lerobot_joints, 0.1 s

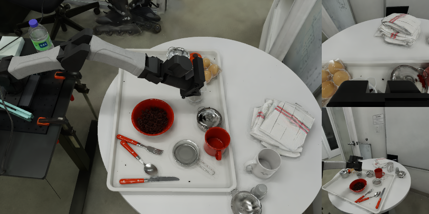R joints 3 161 133 -6 -7 3, 687 64 89, 81 17 -56, 13 -99 -10, 5. Camera 599 -579 1030, -5 52 -85, 100 9 0
{"j1.pos": 3.5, "j2.pos": 161.1, "j3.pos": 133.0, "j4.pos": -6.4, "j5.pos": -6.7, "j6.pos": 2.7, "grip.pos": 7}

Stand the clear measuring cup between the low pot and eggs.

{"j1.pos": 2.9, "j2.pos": 161.1, "j3.pos": 131.3, "j4.pos": -4.9, "j5.pos": -7.9, "j6.pos": 1.8, "grip.pos": 0}
